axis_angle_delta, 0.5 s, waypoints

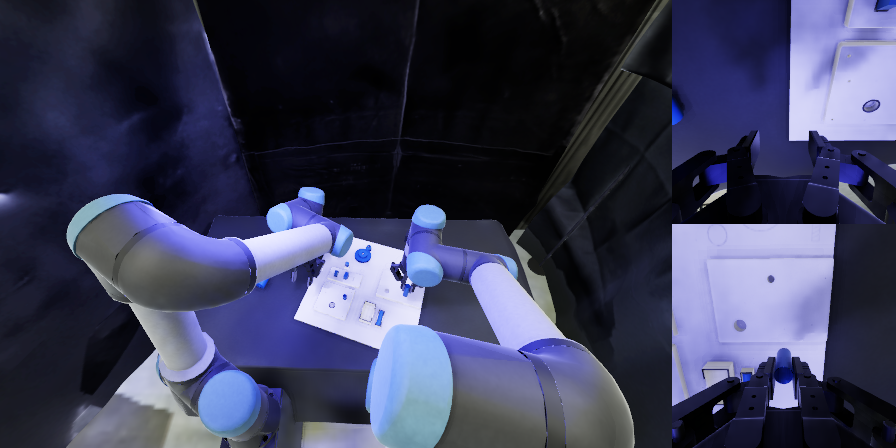R 332 -189 113, -10 4 -99, -34 -94 0, 15. L 371 145 91, -45 16 -88, -34 -94 0, 45. Camera -120 5 932, 65 3 -76, 2 -100 -2

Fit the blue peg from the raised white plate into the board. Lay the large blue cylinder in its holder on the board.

right position: -0.4 17.9 -0.7; rotation: 0.36 0.93 0.00 5.0; gripper: 0.0
left position: 5.5 14.1 -2.2; rotation: 0.06 0.42 0.91 0.2; gripper: 4.5
